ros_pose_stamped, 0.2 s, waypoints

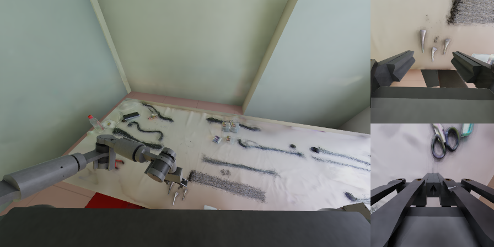R 181 -807 63, 1 0 -100, -100 8 -1, 0. L 325 63 152, -1 0 -100, -23 -97 0, 72. Base. Camera 108 -2 892, 69 1 -72, 1 -100 0
right_pose: {position: {x: 0.1812, y: -0.8069, z: 0.0634}, orientation: {x: -0.677, y: 0.736, z: -0.003, w: 0.005}}
right_gripper: {position: 0.0003}
left_pose: {position: {x: 0.3246, y: 0.0627, z: 0.1522}, orientation: {x: 0.994, y: -0.113, z: -0.004, w: 0.002}}
left_gripper: {position: 0.0720}
base: {forward: 0.0000, left: 0.0000, turn_left: 0.000}

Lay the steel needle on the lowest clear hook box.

right_pose: {position: {x: 0.2105, y: -0.7767, z: 0.0736}, orientation: {x: -0.691, y: 0.723, z: -0.004, w: 0.007}}
right_gripper: {position: 0.0000}
left_pose: {position: {x: 0.3247, y: 0.0626, z: 0.1522}, orientation: {x: 0.994, y: -0.113, z: -0.004, w: 0.002}}
left_gripper: {position: 0.0742}
base: {forward: 0.0000, left: 0.0000, turn_left: -0.003}
